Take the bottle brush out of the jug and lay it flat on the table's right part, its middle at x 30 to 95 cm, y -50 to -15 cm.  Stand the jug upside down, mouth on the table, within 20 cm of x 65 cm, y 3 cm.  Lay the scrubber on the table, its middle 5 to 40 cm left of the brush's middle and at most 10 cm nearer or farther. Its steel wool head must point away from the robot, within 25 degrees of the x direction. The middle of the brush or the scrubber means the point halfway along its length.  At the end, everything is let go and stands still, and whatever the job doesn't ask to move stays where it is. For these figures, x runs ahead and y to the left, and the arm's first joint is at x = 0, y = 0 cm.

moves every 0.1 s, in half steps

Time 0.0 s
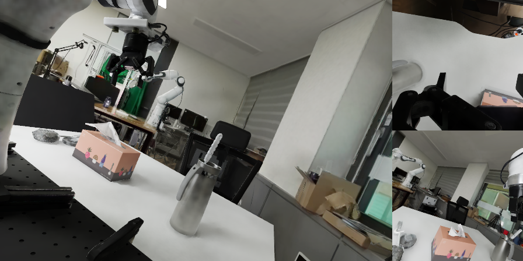C502 R440498414524594476406529518084e403390320

R523482500500504506460
R545462499497510511460
R571450499498514517463
R588442498496516521472
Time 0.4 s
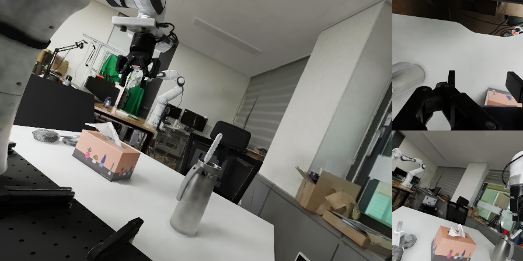C502 R446495414520595475406525522059e404390320

R590442498493516524480
R564458500493512521489
R561468503493510521500
R565476504493512521500
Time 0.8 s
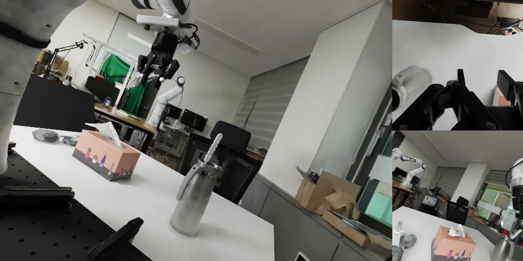C502 R457489413510596474406518529044e407389324

R581476503492514523500
R565480502492510520500
R571486504493510521500
R574490504493512521500
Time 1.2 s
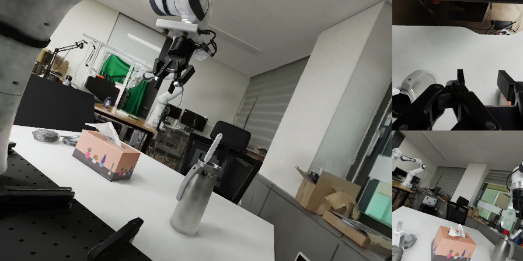C502 R468488413501596472407511534044e412389331

R584490505493514524500
R568490504495510520500
R572492506493510521500
R577492507493510521500
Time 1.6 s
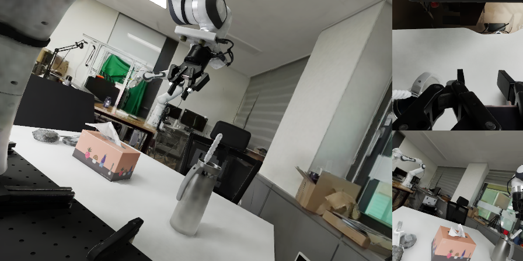C502 R480488412492595470408504540044e418389338

R586490505493512524500
R571490507495510520500
R577492507496510521500
R578492508496512521500
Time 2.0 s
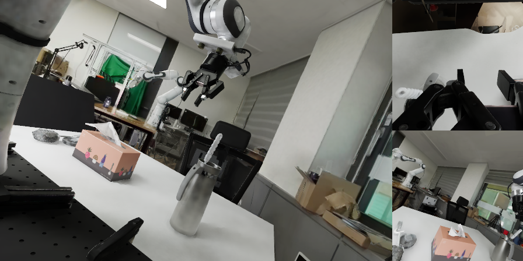C502 R491488412483594470411498545044e426390347

R589490508496514524500
R571490507496510521500
R578496508496510521500
R579500510496510521500
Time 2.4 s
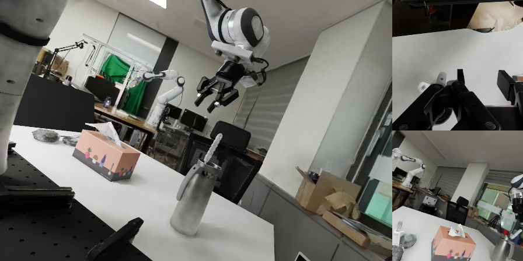C502 R502488412473592470414492551044e435394354

R591502509496514524500
R574500510498510520500
R575516508496510521500
R575528511498512523500
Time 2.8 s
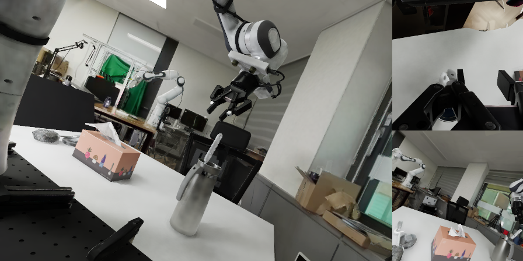C502 R511490411465589471418486556044e443399361

R577534510496512524500
R567528509498510520500
R558530509498508517500
R545526510499508516500
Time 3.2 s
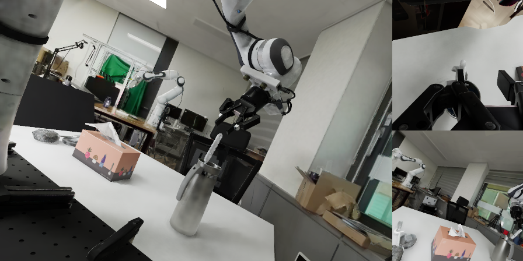C502 R521497412455585472424480562044e455408368

R537522511499506516500
R533516509499506513500
R530512506500504511500
R526508505502504510500
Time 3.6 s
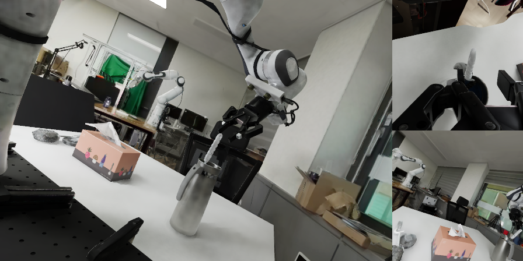C502 R525501412451583472427478564044e461414371

R523506505502504510500
R518504504500504508500
R518504504500502508500
R518504504500502508500
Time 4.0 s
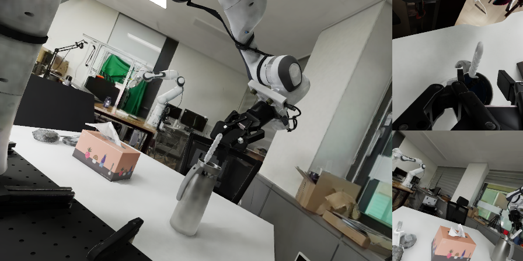C502 R527504412448581473428476566044e464418372

R514500505502502507500
R510496504502502507500
R507492501
R504488501
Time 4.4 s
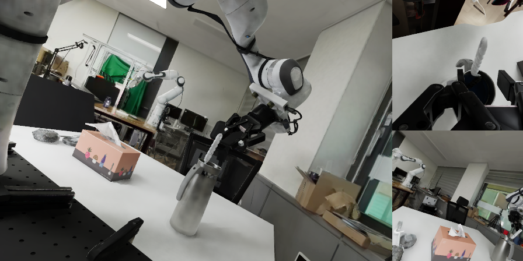C502 R528505412447581473429476566044e466420373

R504488501
R503488503
R504490501
R504496501
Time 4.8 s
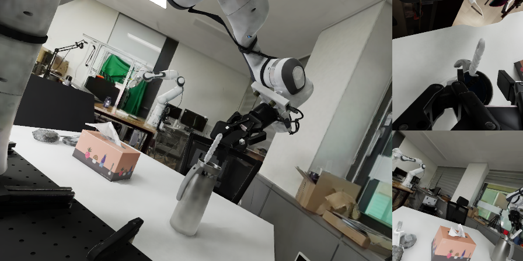C502 R528503413446580474430474566044e467421373

hold
hold
hold
hold
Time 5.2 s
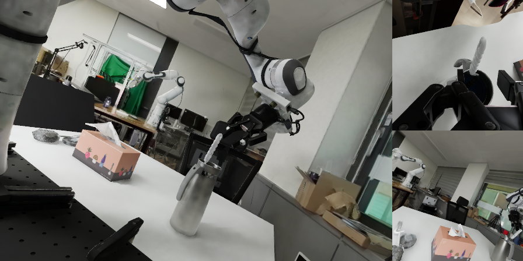C502 R529504413445580474430473566044e467422373

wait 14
R489510495
R479522491
R469538484501498499500
R464546482
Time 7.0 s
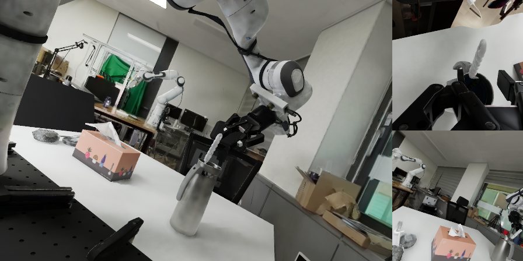C502 R527505412444579474430473566044e467421373

R464546480
R473534482
R477528483
R481524485
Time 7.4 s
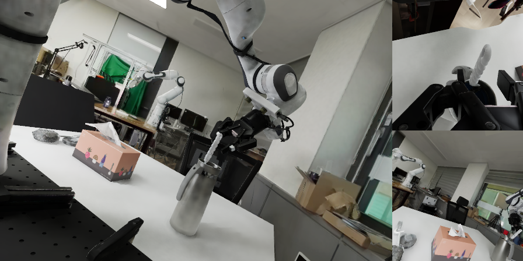C502 R522511410444579474430472566044e464418372

R486524486
R487522488500496494500
R487522488500496494500
R488522489500496494500
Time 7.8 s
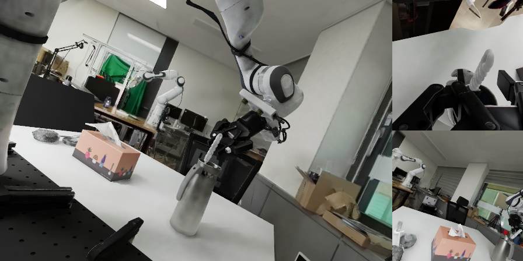C502 R520513409444579474430472566044e463416372

R490522487500496494500
R493518487500496494500
R497514489500496494500
R501510490500496494500
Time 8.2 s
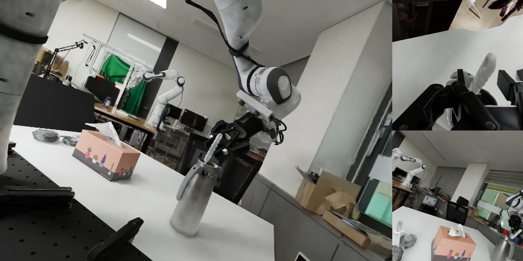C502 R518515409444578474430472566044e462415372

R503508491500496494500
R504506493500496494500
R504506493500496494500
R504506493500498494500
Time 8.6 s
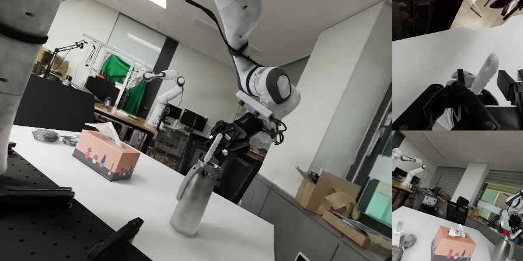C502 R519516408445579474430473566044e462415371

R503504494
hold
hold
hold
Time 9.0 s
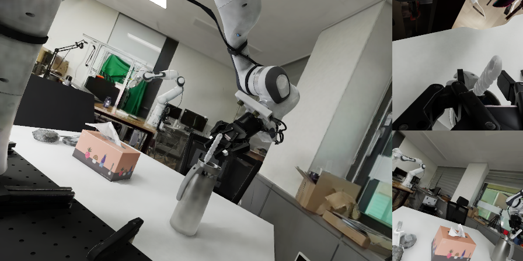C502 R519516407446580473429474565044e461414371

hold
hold
R501500501500500500460
R501500501500500500460
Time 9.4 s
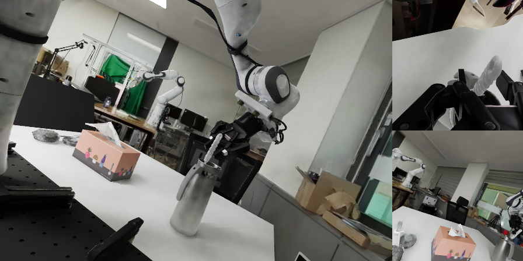C502 R519516407446580473429474565037e461414371

R501500501500500500460
R501500501500500500468
R501500501500500500476
R501500501500500500485
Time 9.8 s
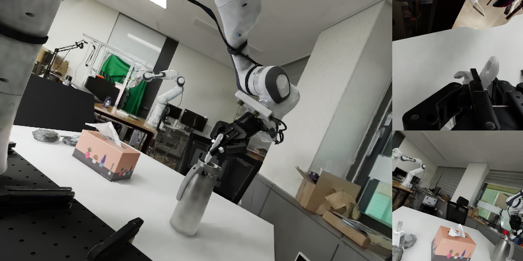C502 R519516407446580473429474565011e461414371

R501500501500500500489
R501500501500500500489
R501500501500500500489
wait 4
R503484508494500503490
R507466515489500503490
R510440524483500506490
R513420529476500508490
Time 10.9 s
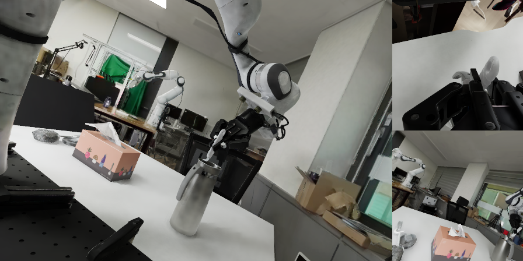C502 R519512409446579471428475565011e461414372

R515406525476502508490
R516400521477502506490
R514396508485502505490
R511390497492502503490
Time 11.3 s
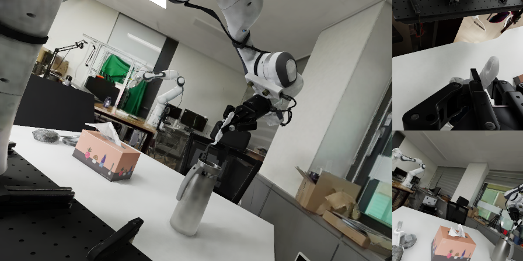C502 R520495412445575464428479567011e463418374

R505386486499504501490
R501382476506504500490
R495376468508504500490
R489370462511504500490
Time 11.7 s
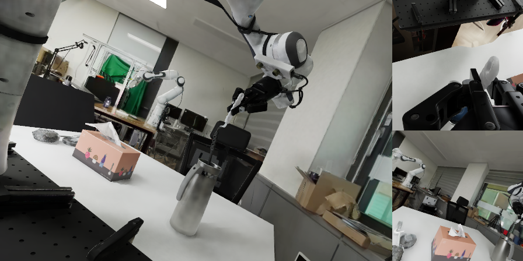C502 R521479410446577466429479567011e462415371

R486368462514502500490
R485370464516500501490
R485374464516500501490
R485376466516500501490
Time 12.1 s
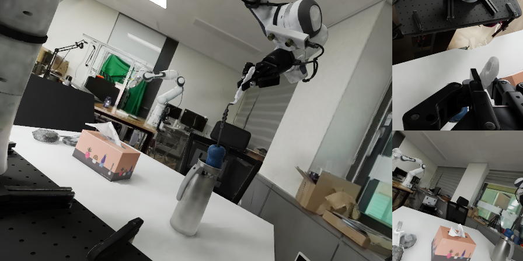C502 R520460404448581472428477566011e458409366

R488414478511500503490
R490450487509500505490
R491482497504500507490
R492498503503500508490
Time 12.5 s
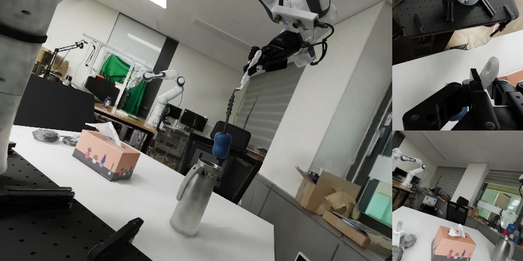C502 R520451402450583474428476565011e457406363

R493502504503500508490
R493500504503500508490
R496500504503500506490
hold
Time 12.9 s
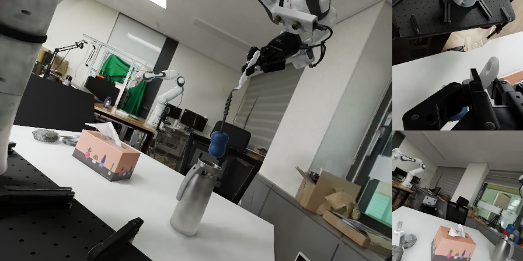C502 R519452402447581475428474564011e457407363

hold
R503496500
hold
hold
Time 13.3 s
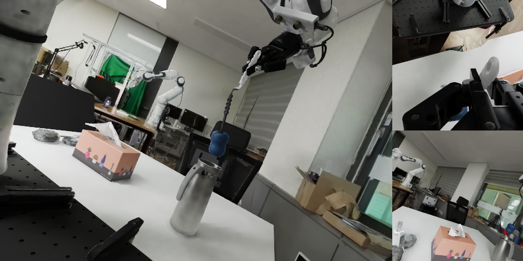C502 R519451402447581475428473564011e458407363

hold
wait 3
R524518507507500496490
R550534512515500490490
R550532512515500487490
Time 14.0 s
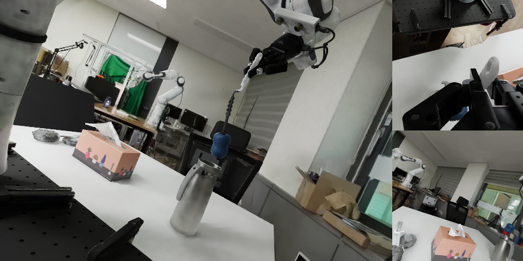C502 R521453403448582477428472563011e458407363

R565540513521500484490
R572542514524500481490
R581548517528500477490
R560538510521500484490
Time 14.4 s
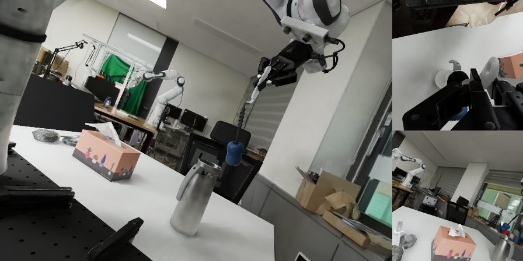C502 R533459405456589487425472560011e460408362

R544554509522500483490
R536570509524500481490
R530580509528500480490
R516586504526500481490
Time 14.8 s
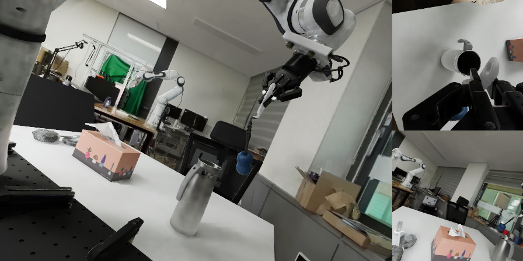C502 R541467407463593495423472557011e460407360

R504588498526500481490
R498592496526500481490
R489570495521500484490
R484572493521500484490
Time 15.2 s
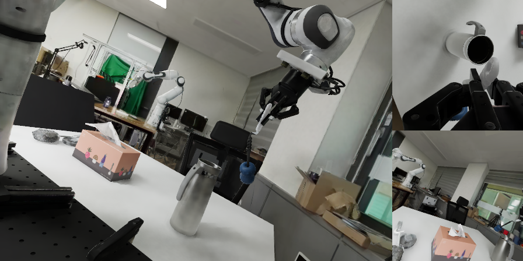C502 R545482409472596507420472554011e455403357

R487574496522500483490
R490586496525500483490
R486568495520500485490
R487572493520500485490
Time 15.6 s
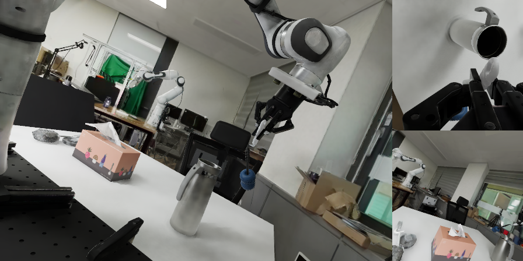C502 R547493409478596517418472551011e453401355

R490574496521500484490
R491584497524500481490
R487566493518500484490
R489570492518500484490
